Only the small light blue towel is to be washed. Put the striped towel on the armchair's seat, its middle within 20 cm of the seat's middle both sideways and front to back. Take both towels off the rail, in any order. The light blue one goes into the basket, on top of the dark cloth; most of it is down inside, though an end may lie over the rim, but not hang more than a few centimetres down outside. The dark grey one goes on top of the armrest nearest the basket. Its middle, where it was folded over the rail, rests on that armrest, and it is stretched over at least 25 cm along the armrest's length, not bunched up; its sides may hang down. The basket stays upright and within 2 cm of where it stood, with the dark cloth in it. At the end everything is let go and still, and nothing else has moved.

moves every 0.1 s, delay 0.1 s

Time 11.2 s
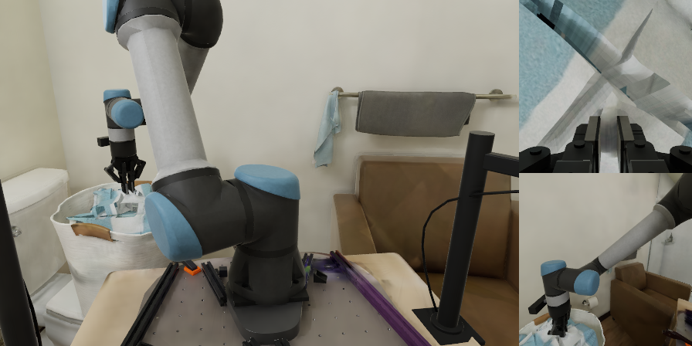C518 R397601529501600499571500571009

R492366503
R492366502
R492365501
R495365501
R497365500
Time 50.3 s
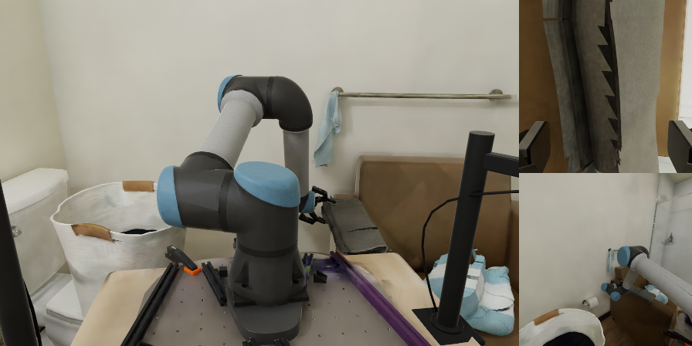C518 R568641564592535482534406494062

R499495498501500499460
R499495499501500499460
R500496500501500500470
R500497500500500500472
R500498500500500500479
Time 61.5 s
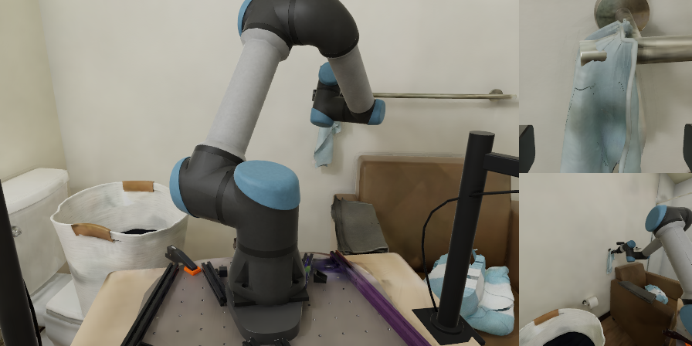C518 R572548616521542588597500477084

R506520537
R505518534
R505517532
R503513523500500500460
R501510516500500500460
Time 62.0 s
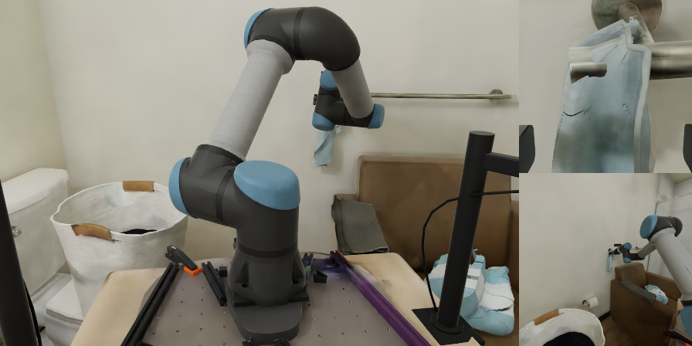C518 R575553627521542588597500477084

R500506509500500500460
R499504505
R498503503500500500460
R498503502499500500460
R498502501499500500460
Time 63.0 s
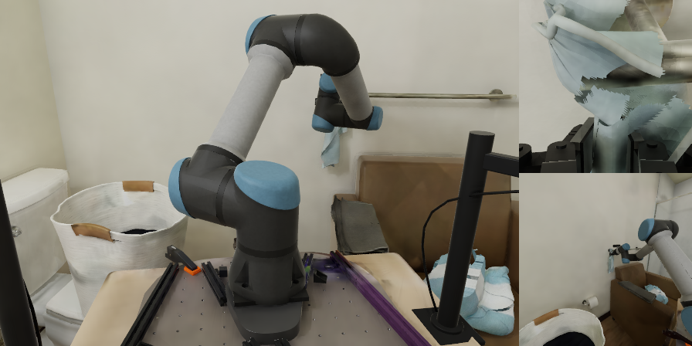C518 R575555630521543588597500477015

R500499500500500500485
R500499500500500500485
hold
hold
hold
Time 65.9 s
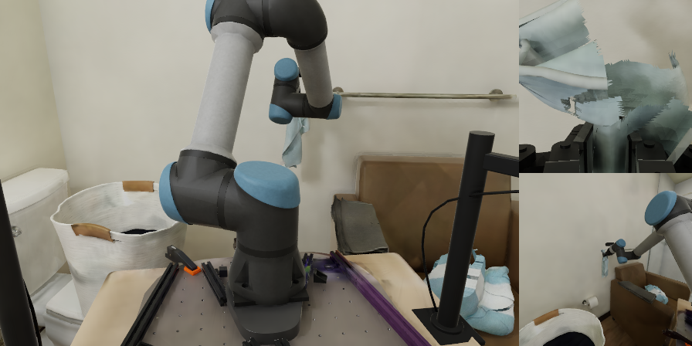C518 R530551614515553584599499484014

R394491426483491500490
R393491426483491500490
R393491425483491500490
R393491425483491501490
R393491425483491501490
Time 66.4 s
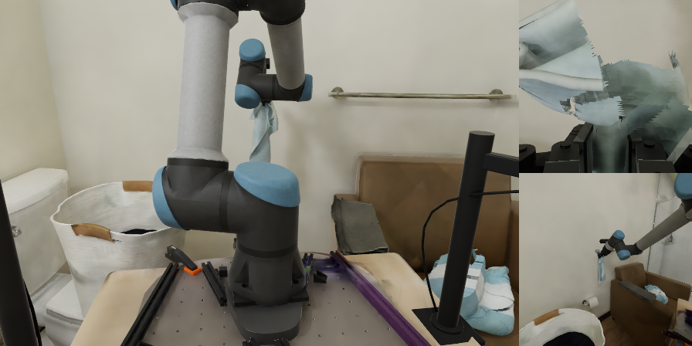C518 R498547593507566575600497493014

R394491425483491501490
R394491425483491501490
R394492425483491501490
R394492426483491500490
R393494427483491500490
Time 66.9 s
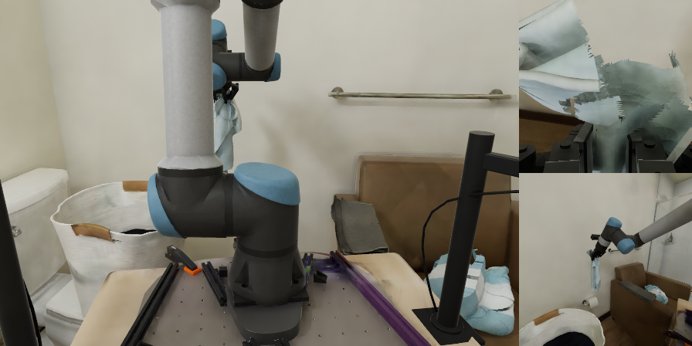C518 R465544571499578563600498503014

R392495428483490500490
R391498430482490498490
R390500432481489497490
R389503434480489496490
R388506435480489496490
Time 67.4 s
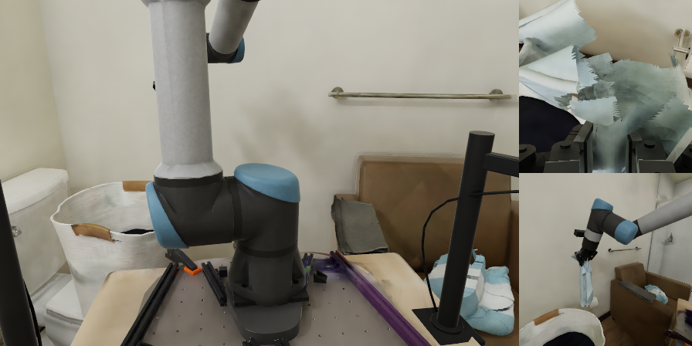C518 R432542551494588547599499514014

R389517437478488495490
R391526438477488495490
R408552447479490495490
R424575454482493495490
R449598467485496496490
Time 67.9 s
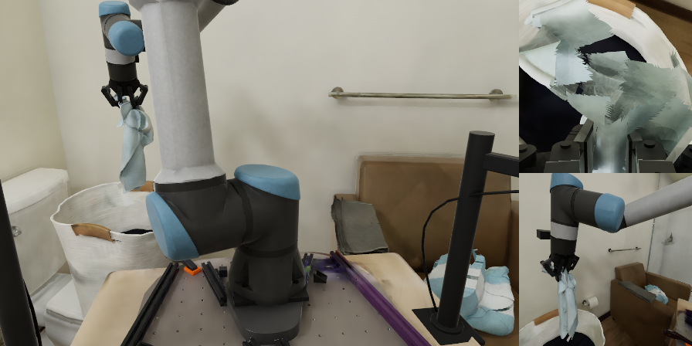C518 R400548533493596526597500526014

R469614476488498496490
R484621485490499497490
R494625489491499497490
R497618496492500498490
R498610502493500498490
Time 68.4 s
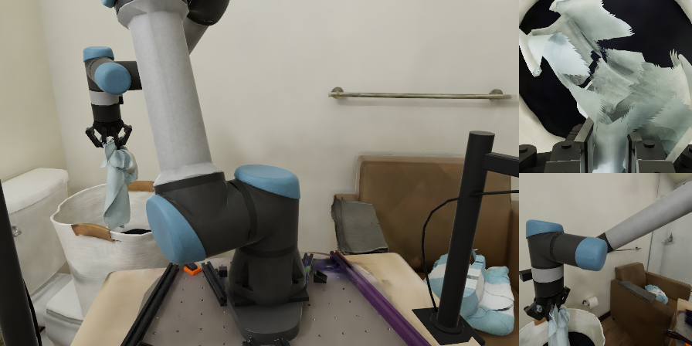C518 R390579526496599514596500529014

R497599510495500499490
R496591517497500499490
R495585523
R494581527
R493574527
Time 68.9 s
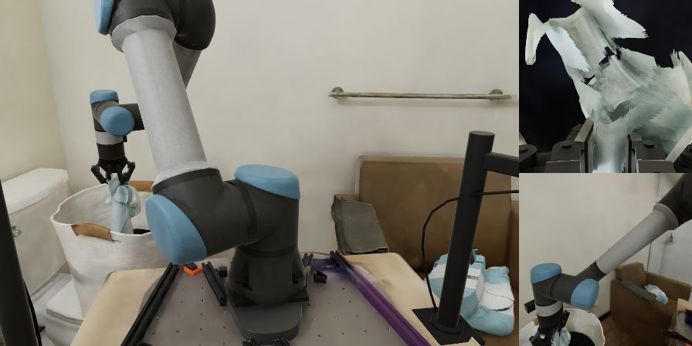C518 R388607530497599510596500529014

R494570527
R494566525
R495563523
R495562522
R495561521
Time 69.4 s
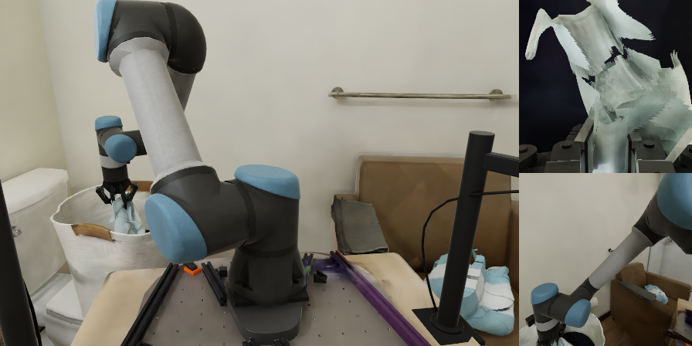C518 R386627537497600510596500529014

R495561521
R495561521
R496556519
R497550517
R499537512
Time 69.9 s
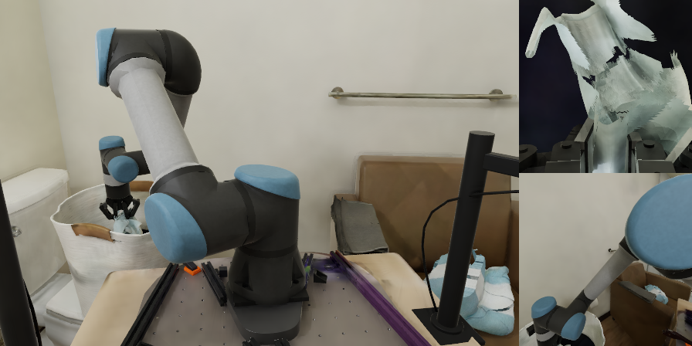C518 R384644544497600510596500529014

R500526507
R501516504
R501510501
R502507500
R502506500
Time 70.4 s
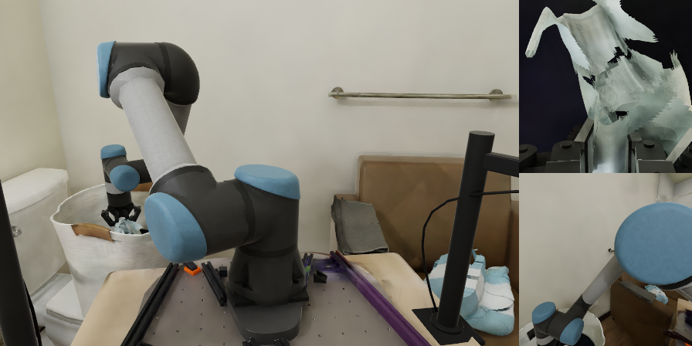C518 R383650546497600510596500529014

R502505500
R501503500
hold
hold
hold
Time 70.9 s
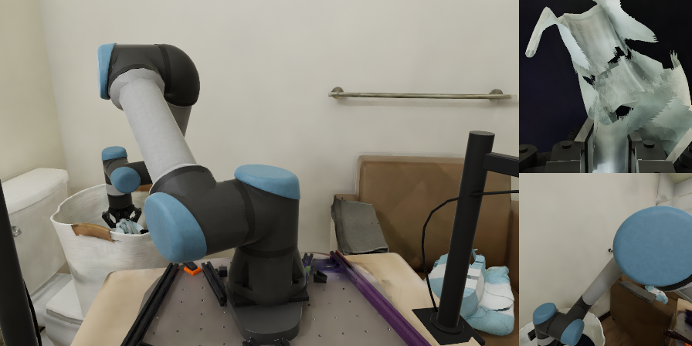C518 R384652546498600509596500529014

hold
hold
hold
R500499500500500500540
R500499500500500500540
R500499500500500500540
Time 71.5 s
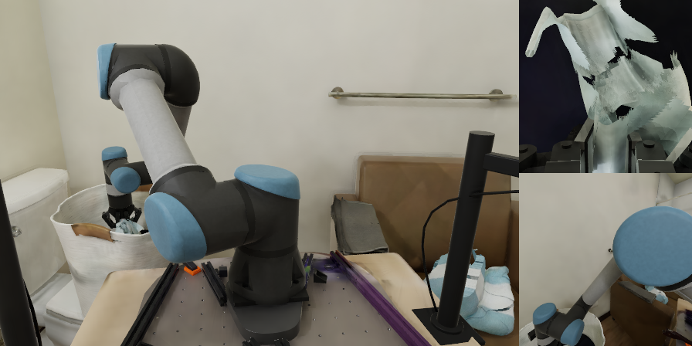C518 R384652546498600509596500529014

R500499500500500500540
R500499500500500500540
R500499500500500500529
R500499500500500500515
R500499500500500500509
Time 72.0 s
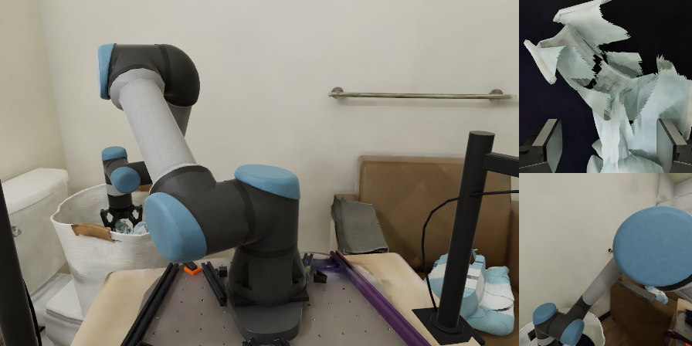C518 R384652546498600509596500529056

R500499500500500500505
hold
hold
hold
hold
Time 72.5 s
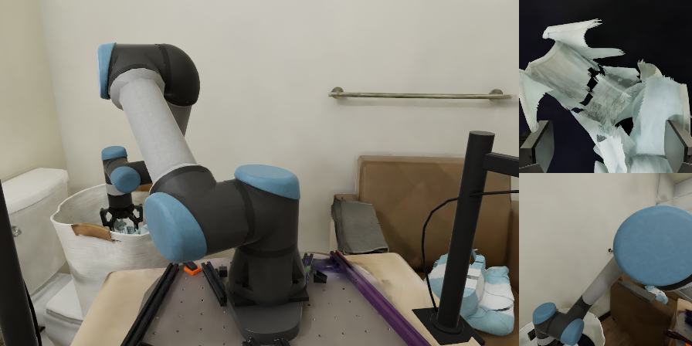C518 R384651546498600509596500529064

hold
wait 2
R500486500500500500505
R500471500500500500505
R500448499500500500513
R500430499500500500513
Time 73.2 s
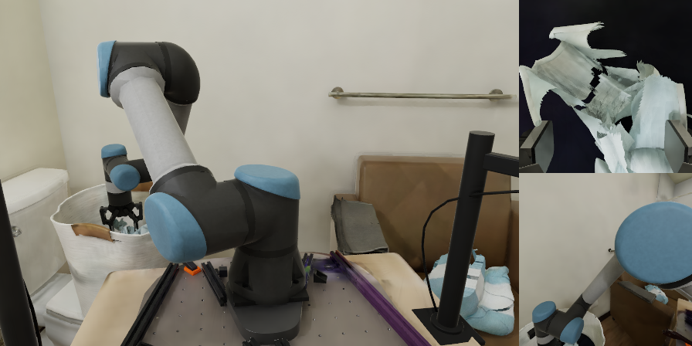C518 R384648546498600509596500529065

R502412494500500500514
R503399490500500500512
R505391484500500500508
R506386478500500500506
R507384474
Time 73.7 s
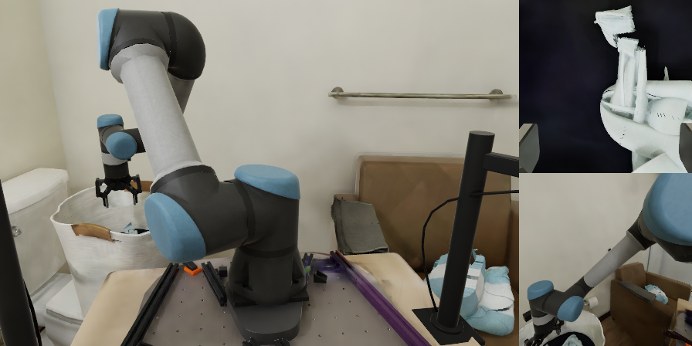C518 R384622545497600509596500529080

R508384471
R508388471
R508393471
R507405474
R506416477
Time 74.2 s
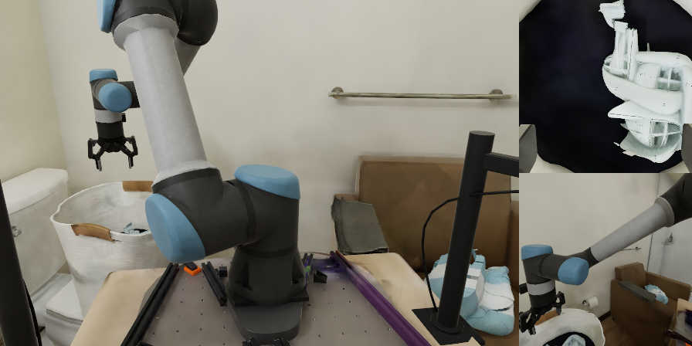C518 R386588537497600509596500529082

R505432482
R503446486
R502463491
R501477494
R500487497
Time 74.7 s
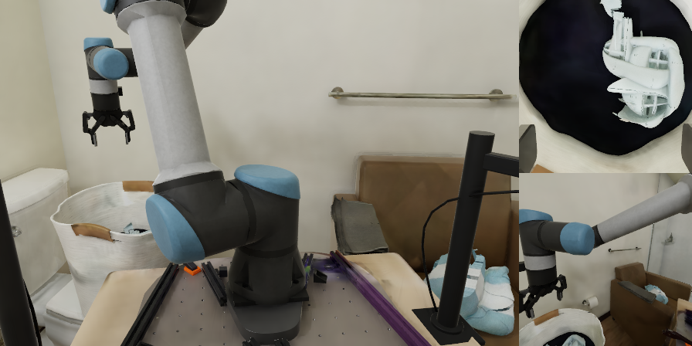C518 R388568532497600509596500529082

R499493499
R499496500
R499498500
hold
hold
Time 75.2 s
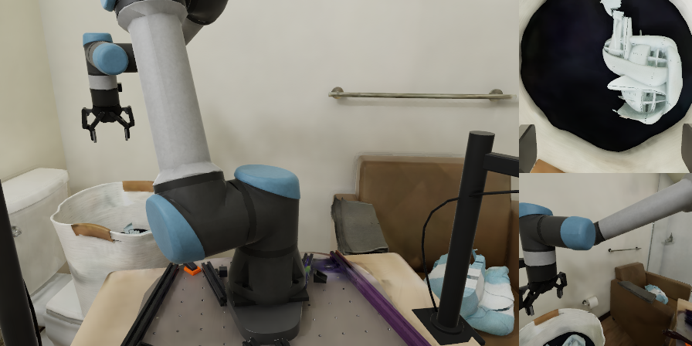C518 R388566532497600509596500529082

hold
hold
hold
hold
hold
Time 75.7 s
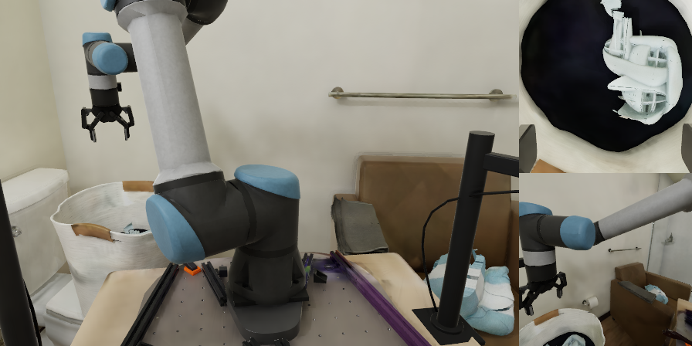C518 R388566532497600509596500529082

hold
hold
hold
hold
hold
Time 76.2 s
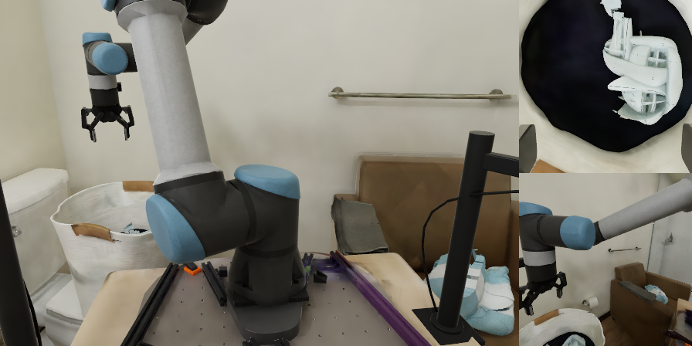C518 R388566532497600509596500529082

hold
hold
hold
hold
hold
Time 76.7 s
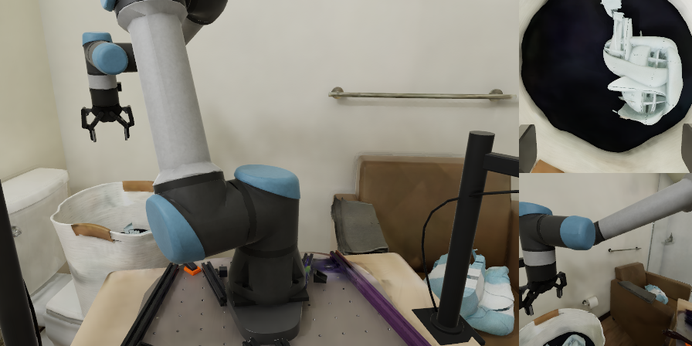C518 R388566532497600509596500529082

done
